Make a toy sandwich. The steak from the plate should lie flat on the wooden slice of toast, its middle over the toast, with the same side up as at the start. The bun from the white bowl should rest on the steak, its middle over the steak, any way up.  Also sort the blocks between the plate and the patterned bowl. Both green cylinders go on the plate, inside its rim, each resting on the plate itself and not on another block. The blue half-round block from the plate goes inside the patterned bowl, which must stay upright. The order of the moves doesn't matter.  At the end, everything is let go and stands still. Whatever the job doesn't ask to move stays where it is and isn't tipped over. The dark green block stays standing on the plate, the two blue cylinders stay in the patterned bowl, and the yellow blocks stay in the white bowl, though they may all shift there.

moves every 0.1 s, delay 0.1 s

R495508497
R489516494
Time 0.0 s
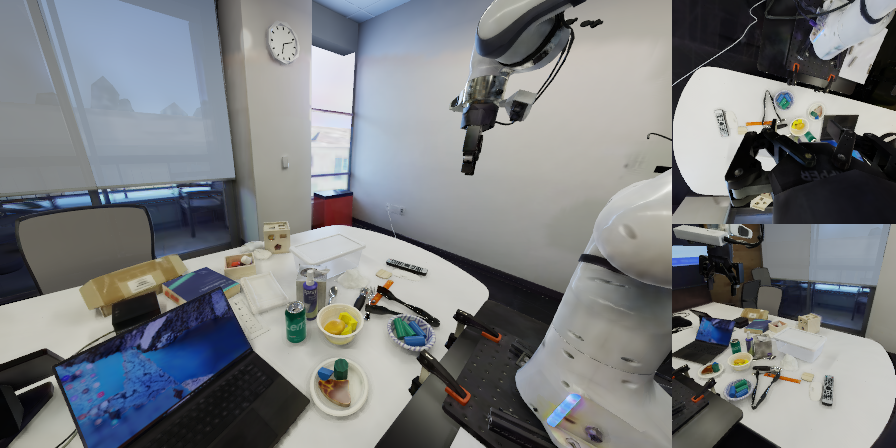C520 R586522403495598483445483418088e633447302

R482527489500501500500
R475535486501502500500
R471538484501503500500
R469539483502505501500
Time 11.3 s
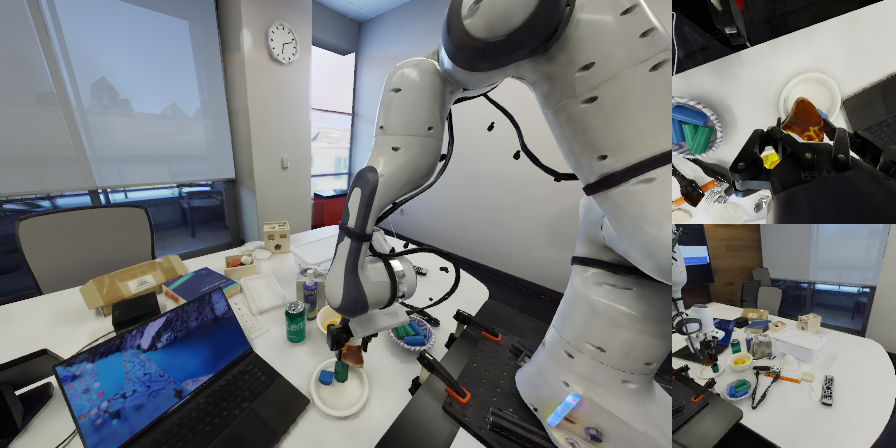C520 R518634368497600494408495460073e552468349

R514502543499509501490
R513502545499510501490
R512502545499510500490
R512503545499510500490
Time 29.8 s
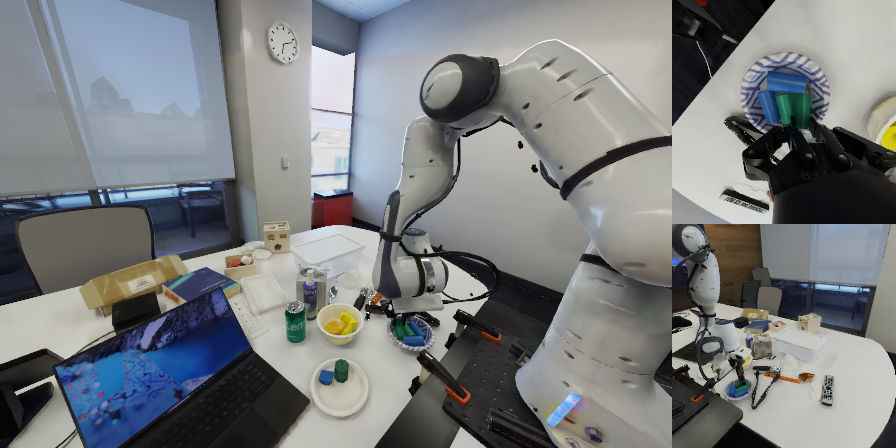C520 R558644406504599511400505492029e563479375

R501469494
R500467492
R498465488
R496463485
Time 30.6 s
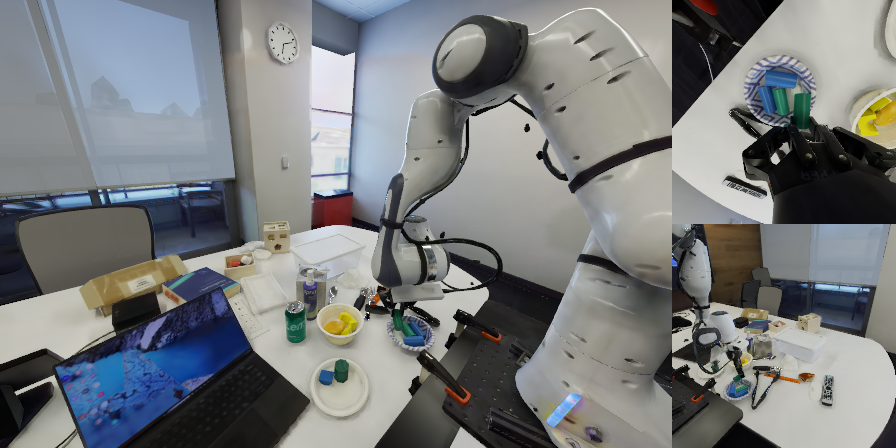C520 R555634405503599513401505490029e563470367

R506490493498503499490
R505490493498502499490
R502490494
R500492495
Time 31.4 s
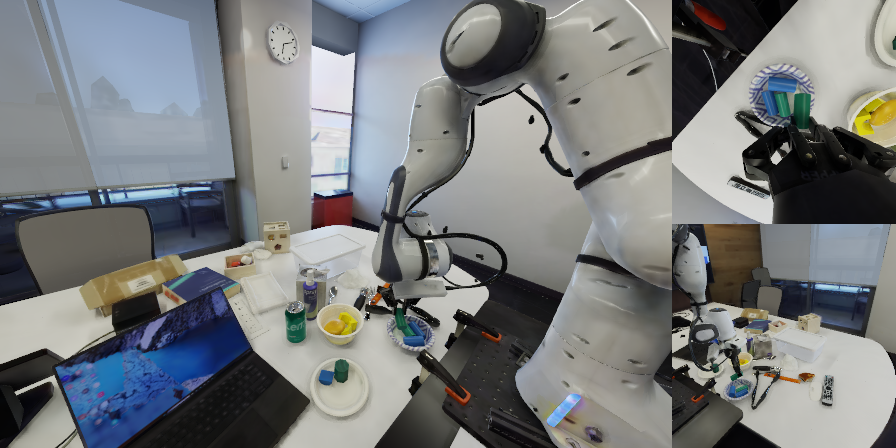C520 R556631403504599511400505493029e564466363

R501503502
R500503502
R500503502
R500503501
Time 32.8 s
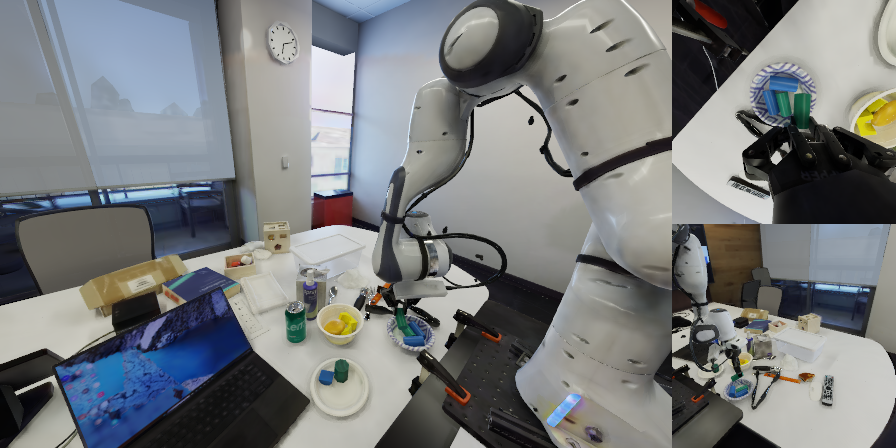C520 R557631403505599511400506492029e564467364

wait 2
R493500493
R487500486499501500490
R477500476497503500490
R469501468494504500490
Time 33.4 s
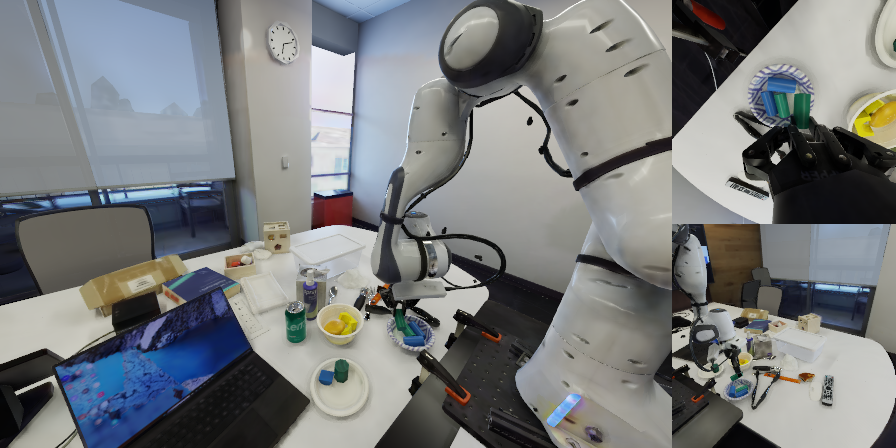C520 R555632402504599510401505492029e563467363

R466501466493505500490
R465499465493506499490
R467498466492508499490
R470497468493508499490
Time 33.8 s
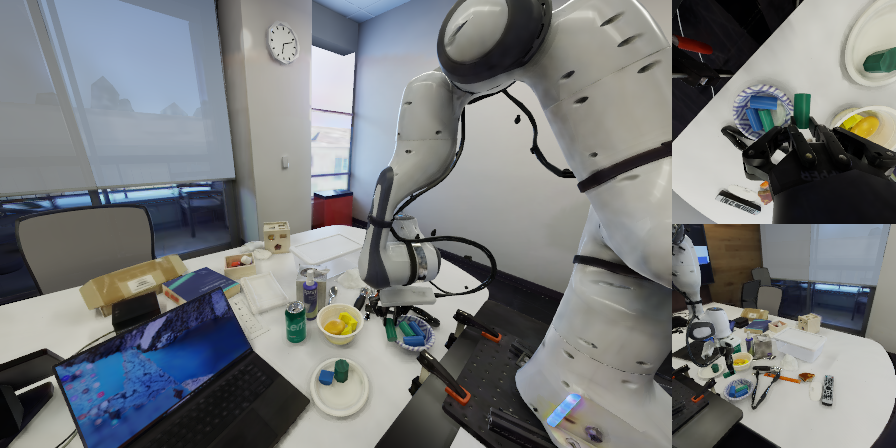C520 R545633392505600503400505493029e557467356

R469497468492508499490
R469496467492508499490
R470496469492508499490
R469496468492508500490
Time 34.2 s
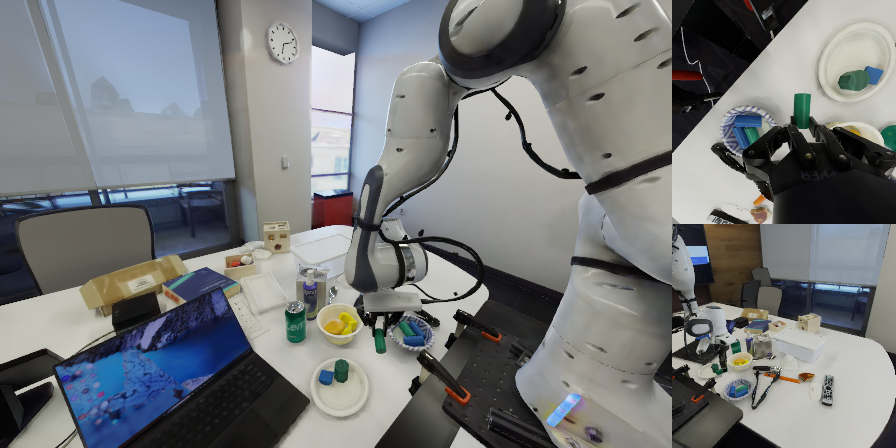C520 R535634381505600494400505498029e553467349

R468496467491508500490
R470496468492508499490
R468497466491508499490
R468498464491508499490
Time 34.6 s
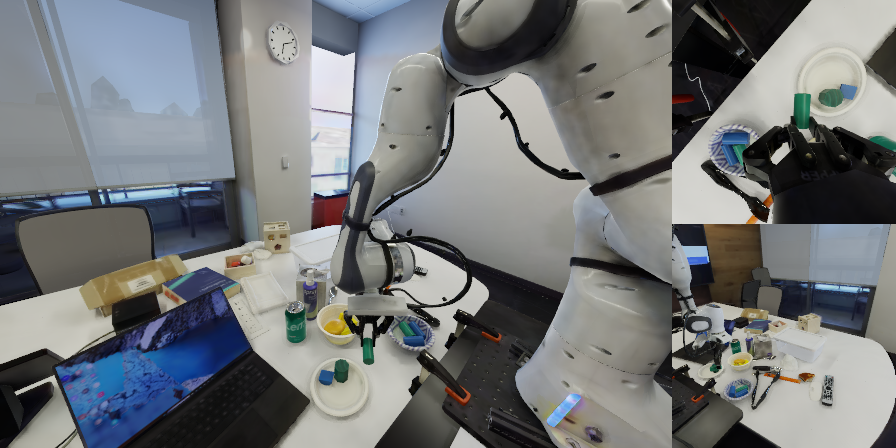C520 R527634373505599486400505502029e551467346

R469499465492508500490
R479499475494507499490
R483501479496506499490
R486503481496505498490
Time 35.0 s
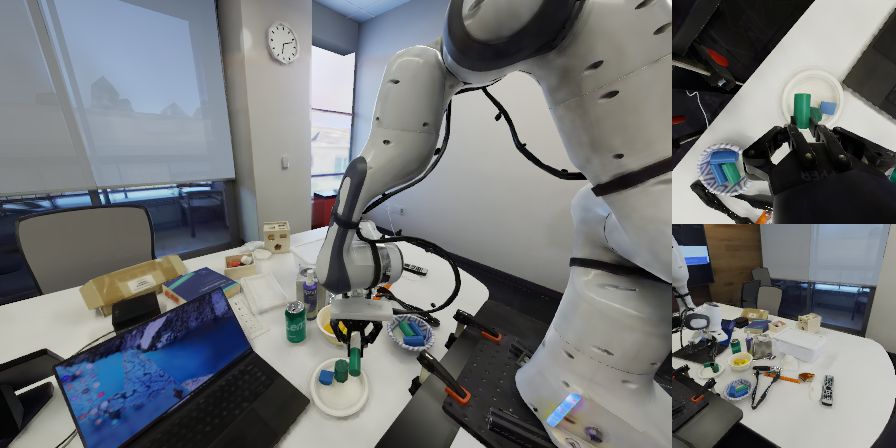C520 R518633364503598479400504507029e550467343

R486504481497505498490
R487504482497504498490
R490504486498504498490
R493505488498504498490
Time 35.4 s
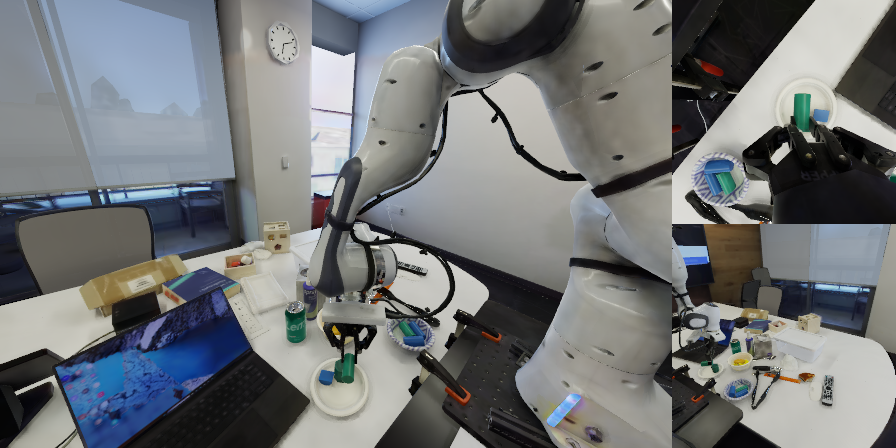C520 R514634360503597476400505508029e549468343

R494505490499503498490
R495506490499503498490
R494506490499503498490
R494507489499503498490
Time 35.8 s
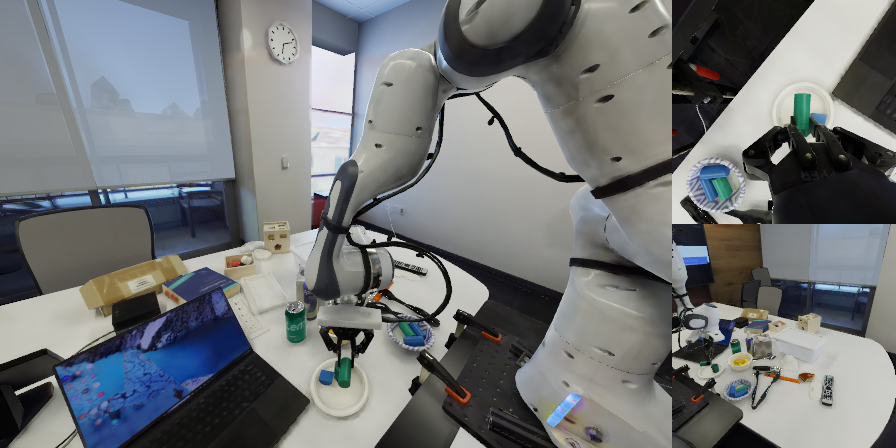C520 R512635358502597476400505508029e548469342

R495506491500503498490
R497504493500503498490
R499502495500503498490
R500501496500503498490
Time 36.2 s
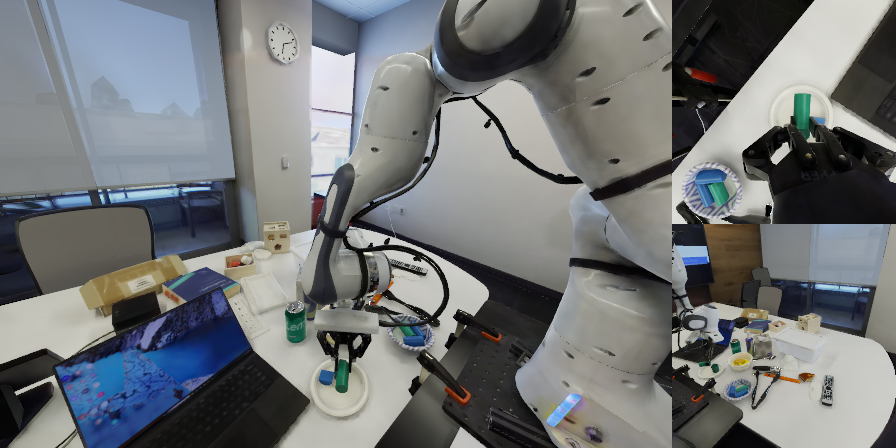C520 R511637356503597475400505508029e546470342

R500501497500503498490
R501500497500503498490
R501500497
R501500498
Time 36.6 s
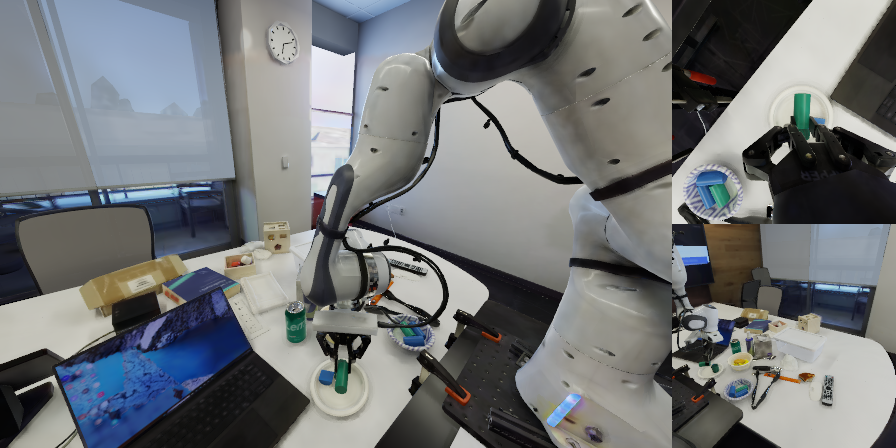C520 R511637356503597475401506510029e546471342

hold
R502500501
R502500502
hold
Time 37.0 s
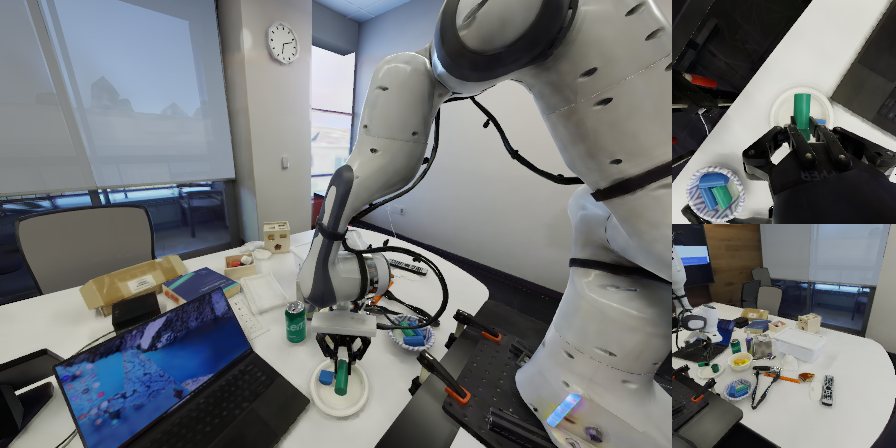C520 R511637355504597475401507511029e546471341

hold
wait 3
R498509500501500500490
R497518500502502500490
R497526500
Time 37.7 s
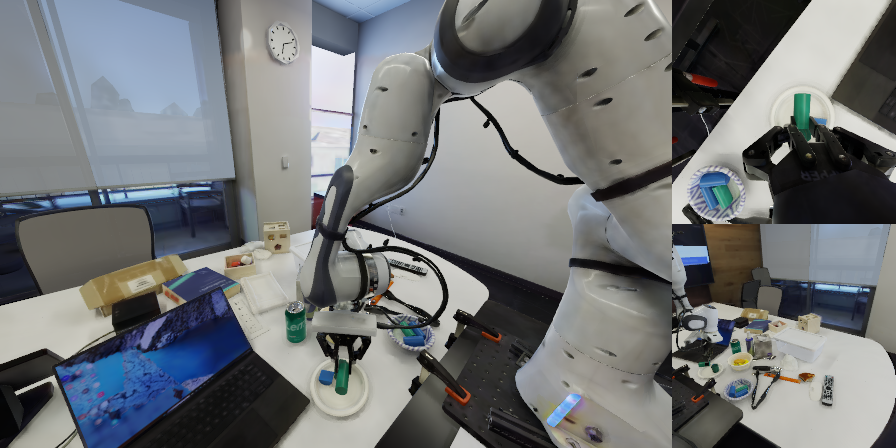C520 R511637355504597475401507512029e545471341

R497532500
R498531500
R498528501
R498519502
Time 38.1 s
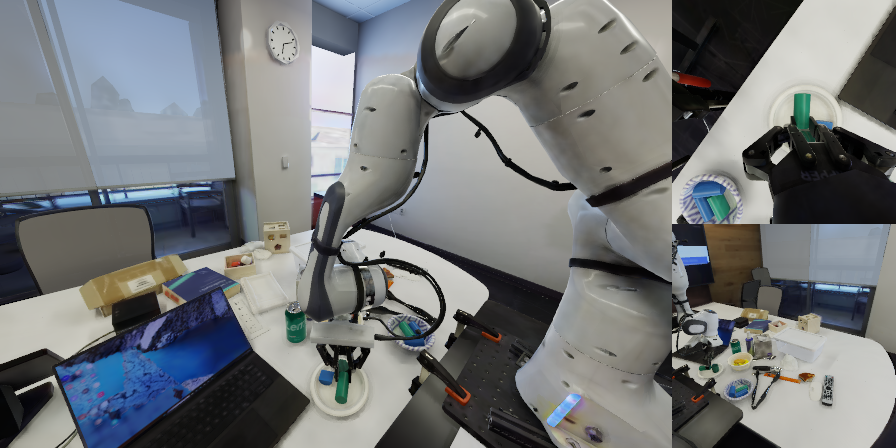C520 R511644355505597476401509513029e542476342

R497511503
R496505503
R497502502
R497502501500499502514
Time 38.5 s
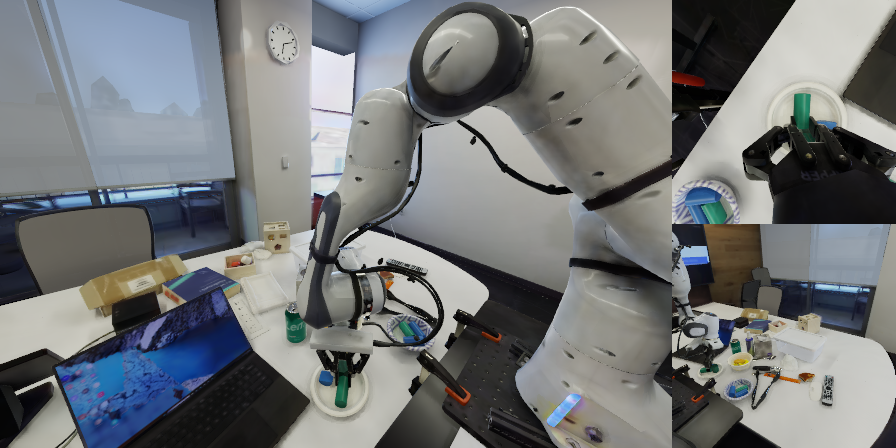C520 R511648355505597476401509514029e540480344

R499501501500499502509
R499501501500500501509
hold
hold
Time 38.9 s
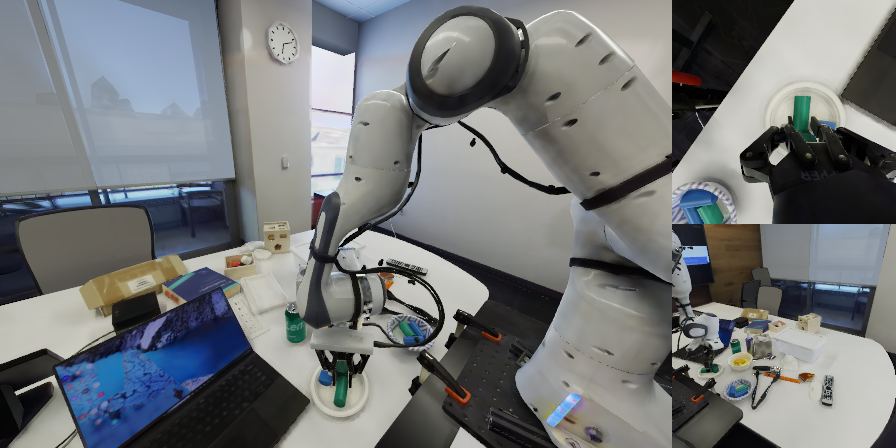C520 R511648355504597476401507513037e540480345

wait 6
R502490501
R504481503
R505472506
R507464509
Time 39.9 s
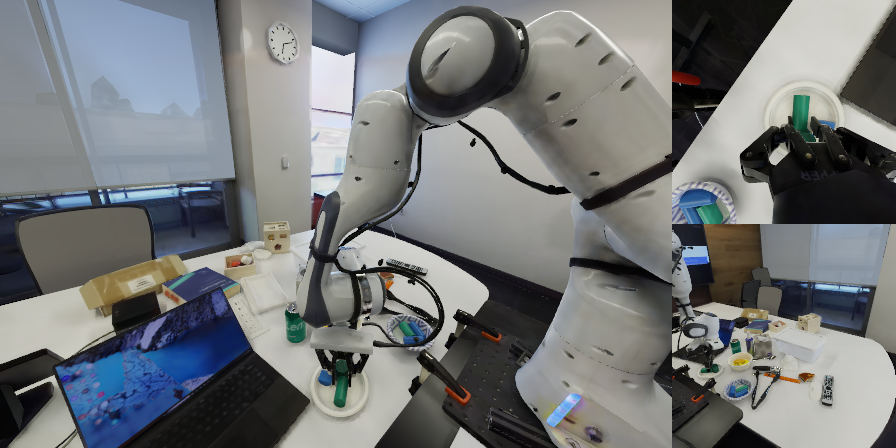C520 R510648356503597476401506514037e541479345

R520463515500498497512
R531465520500495495512
R535471519500495494509
R540477521501493491500
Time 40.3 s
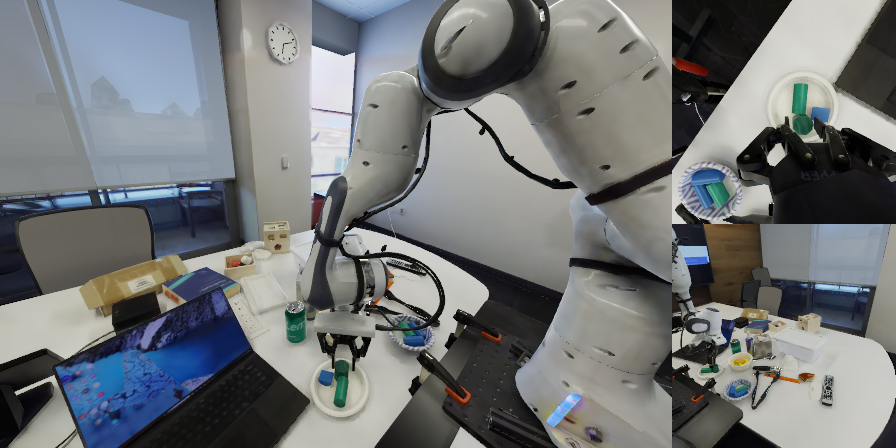C520 R512641363503598478401506512049e544474344

R543483522502490489500
R542486521502489488500
R543488522503489487500
R544489523504489487500
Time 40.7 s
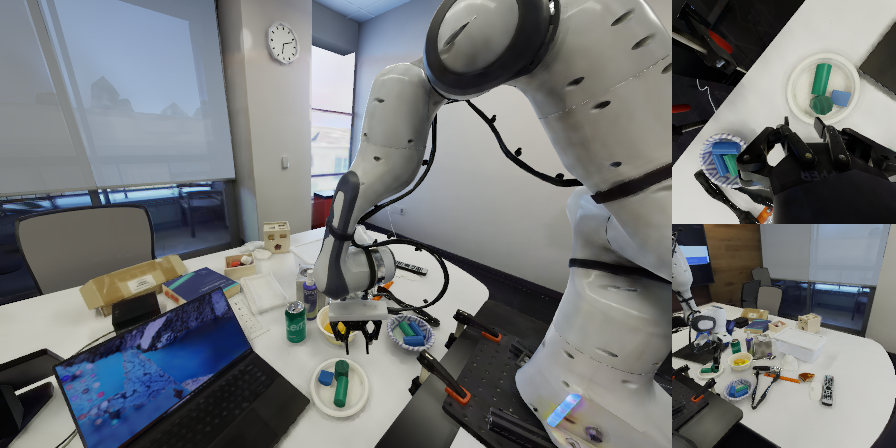C520 R523638372514597482401515501050e545472342

R543490523505489487500
R545491524505489487500
R546493525506489486500
R545494525506489486500
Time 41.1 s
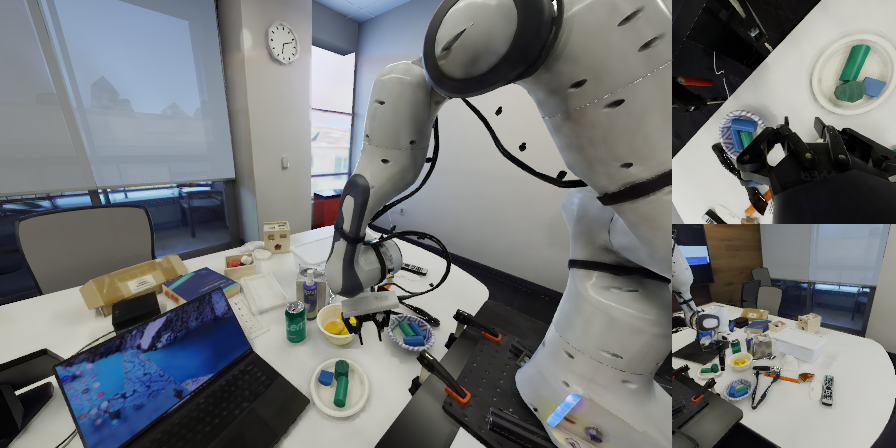C520 R533636380524596489403523492050e544472340

R546495526506489486500
R546495527507488487500
R544495527507488487500
R540496525507489489500
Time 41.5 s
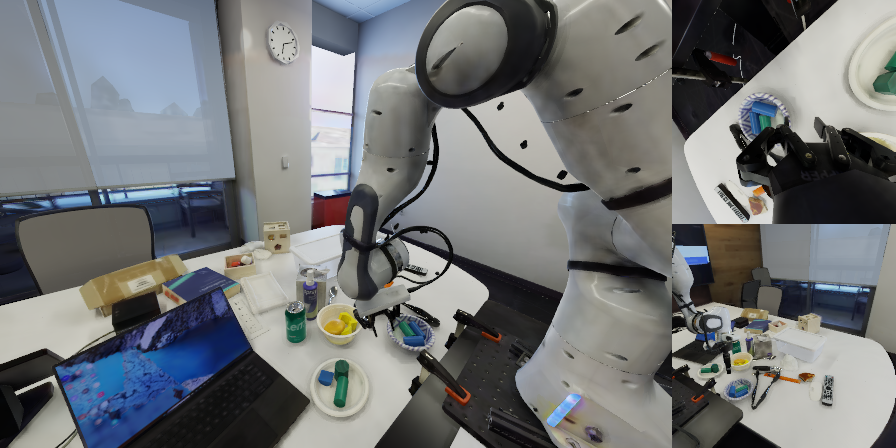C520 R544636388535594497408534482050e542474337

R534497522506491491500
R529497518505492493500
R525497515504493494500
R521498513503494496500
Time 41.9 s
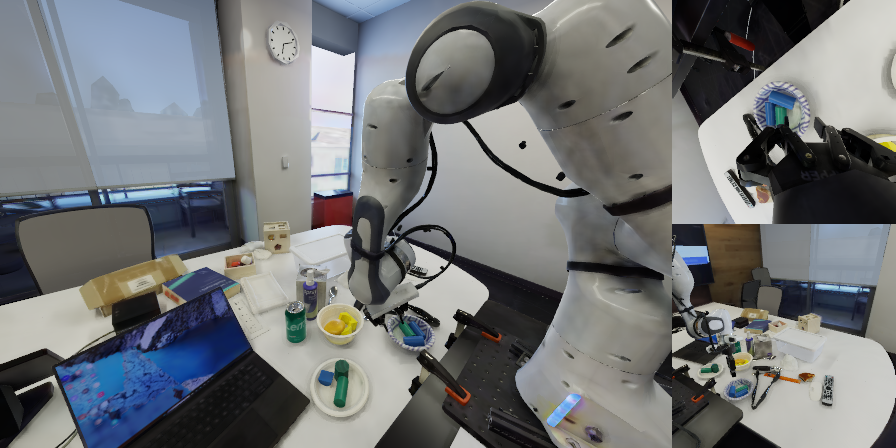C520 R552636394541591504412541478050e540477336

R518498511503496497500
R517498509502497498500
R516498508501497498500
R515499507501497498500
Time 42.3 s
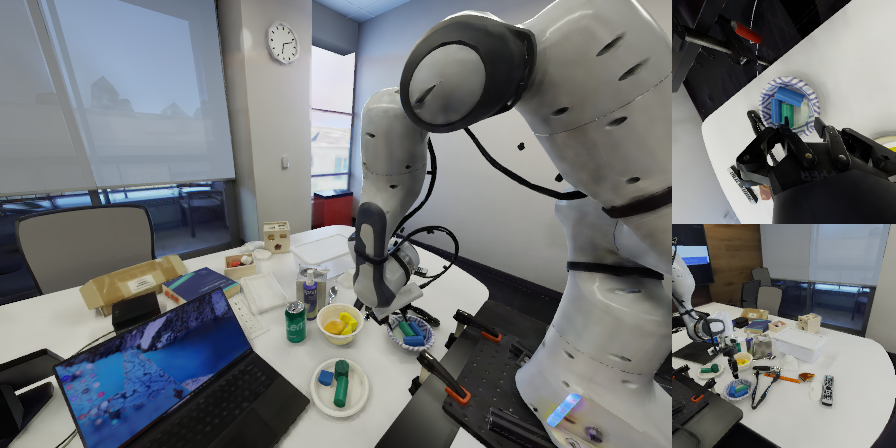C520 R556637397543590507413543476050e538479336

R515499508501498498500
R514499507
R512498505
R509497504
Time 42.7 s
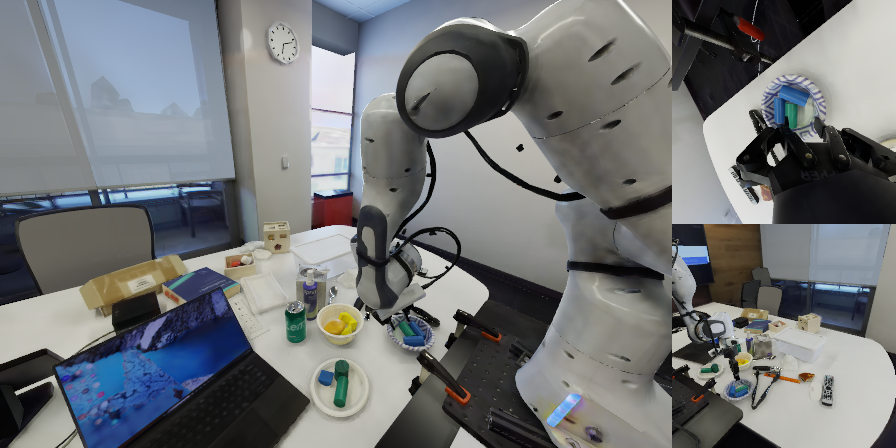C520 R558638398543590508413544477050e538480337

R507496503
R506495502
R506495502
R506496502
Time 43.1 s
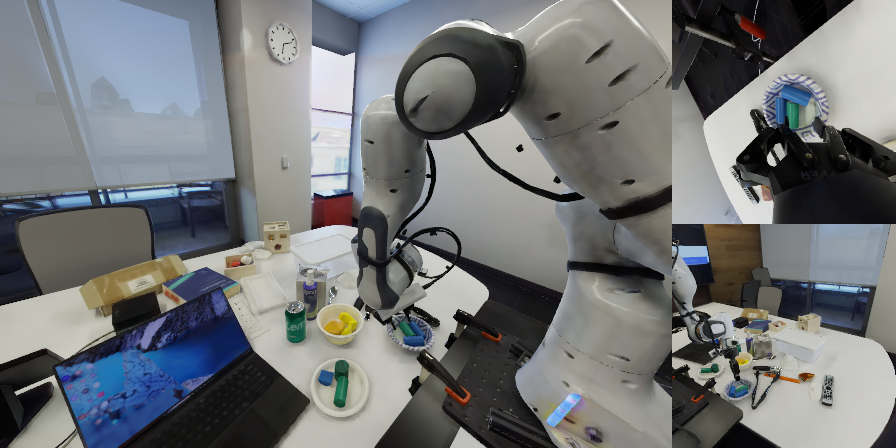C520 R559638399544589509414545476050e538480337

R504496501
R502497499
R499498498
R498498498
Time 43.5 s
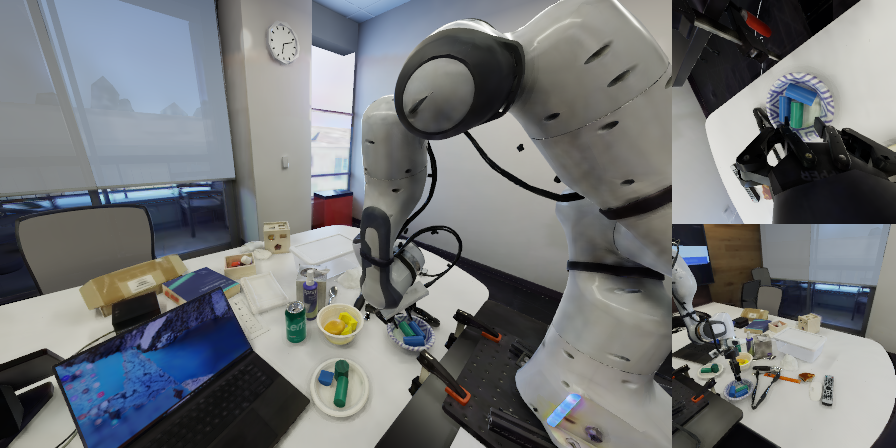C520 R560637400545589509415546474050e538480337

R498498498
R498498498
R499499498
hold
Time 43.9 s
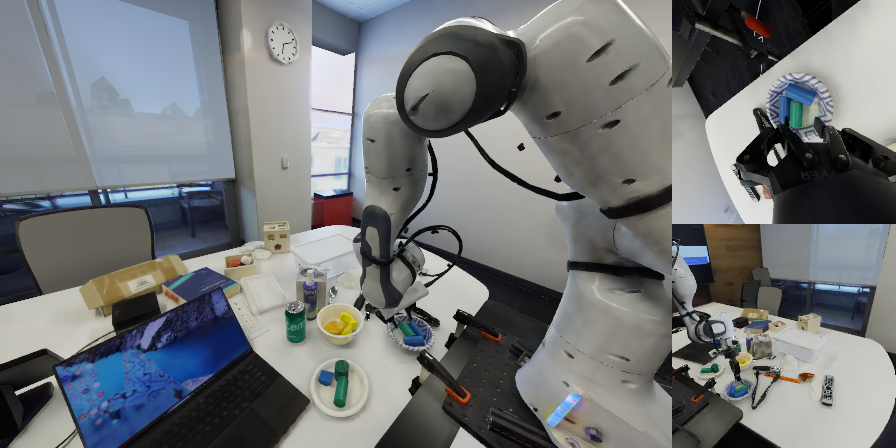C520 R560637399544589509414545475050e538480337

hold
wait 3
R503510501
R507519503500499499500
R511527504
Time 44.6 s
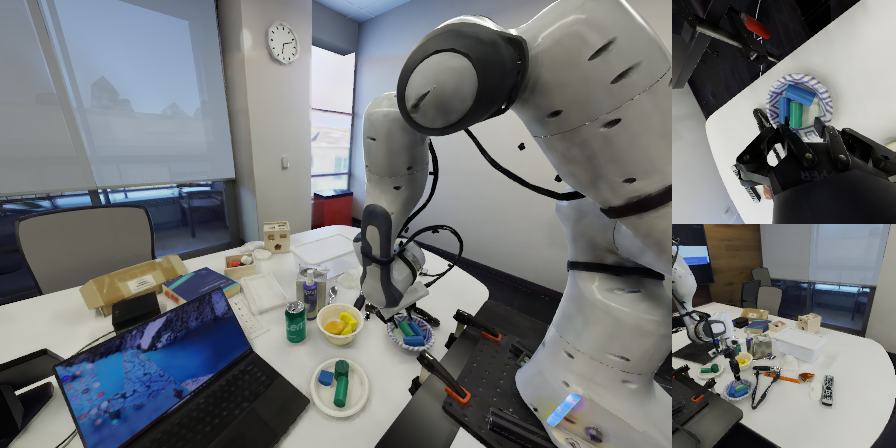C520 R560637399544589509414545475050e538480338

R515534506
R515534506
R512532506
R507524506
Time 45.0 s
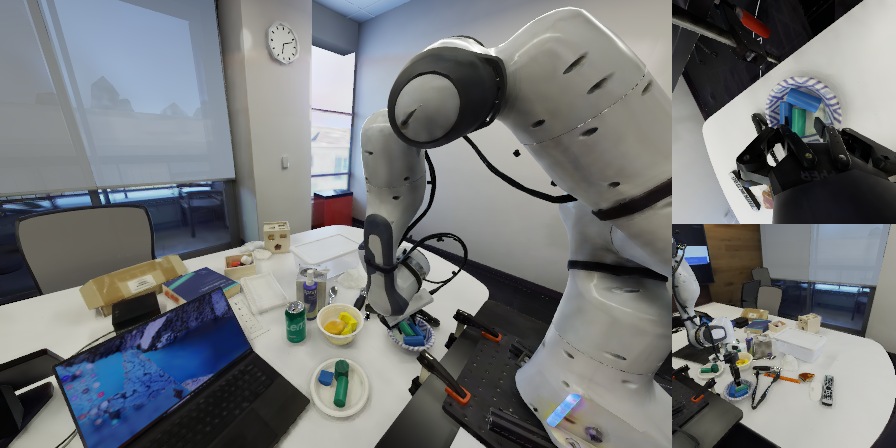C520 R564643399544589509414545476050e537484341

R502518506
R499512506
R497510505
R498509505
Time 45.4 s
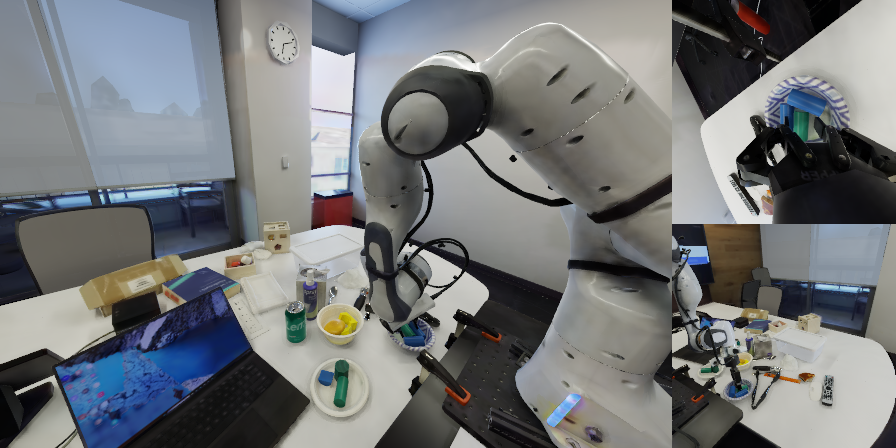C520 R566646399545589509414545475050e536487343

R498509504
R499508504500499500460
R500507503500499500460
R501504502500499500460
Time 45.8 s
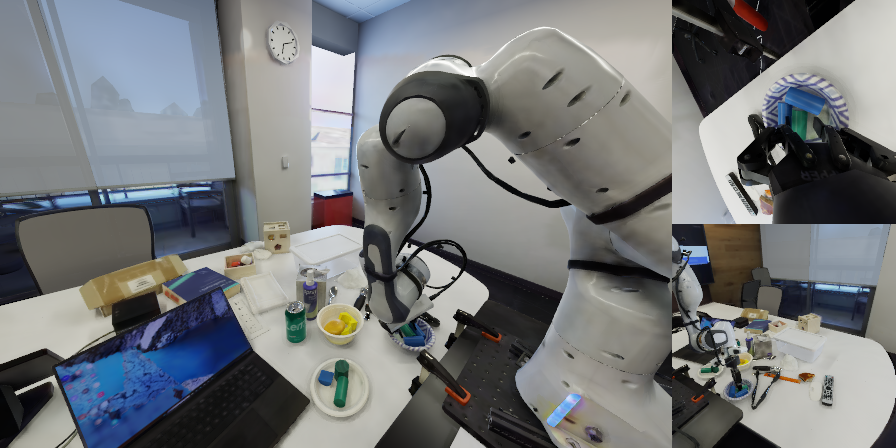C520 R565648400545589510415546475037e535488344

R501502501500499500463
R498501500500500500472
R498501500500500500473
R498500500500500500473
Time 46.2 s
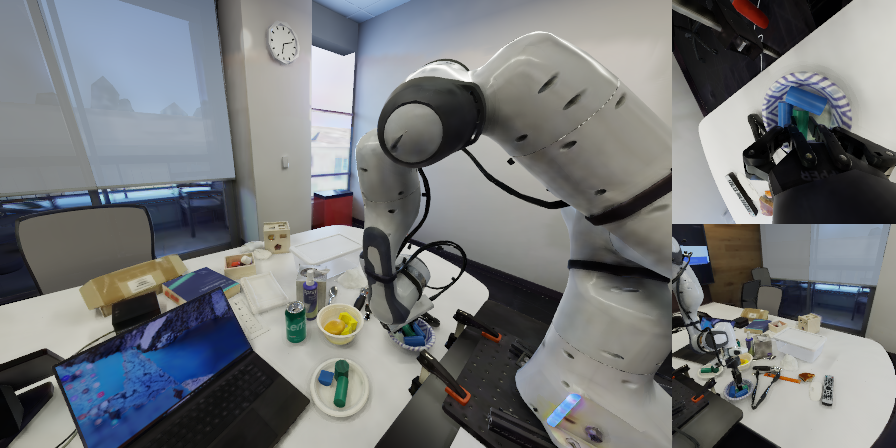C520 R566648400545589510415546475028e535489344

R498500500
R498500499
R498500500
R498500500
